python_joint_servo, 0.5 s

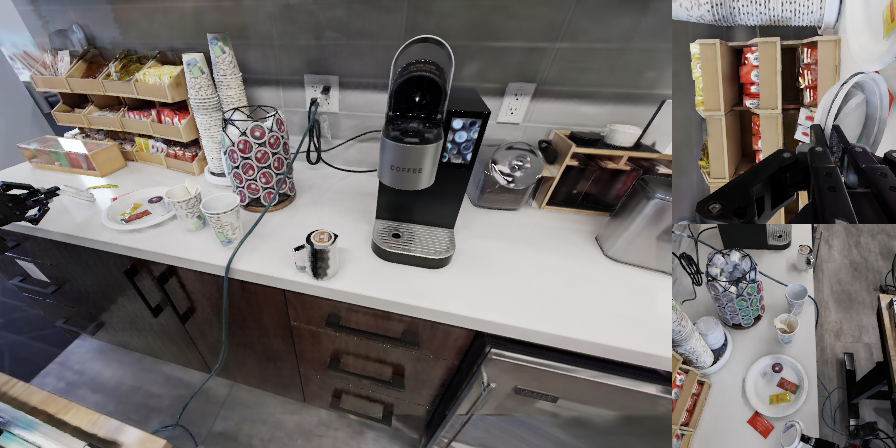R joints 37 45 26 -124 -113 77 72, 467 356 96, 96 -27 0, 1 3 -100, 10. Camera 68 -581 473, 76 24 -60, 29 -96 -1
arm.servo_j([0.641, 0.793, 0.462, -2.164, -1.970, 1.338, 1.253])
arm.gripper.move(0.010)

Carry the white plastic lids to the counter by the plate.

arm.servo_j([0.661, 0.840, 0.451, -2.143, -1.976, 1.327, 1.250])
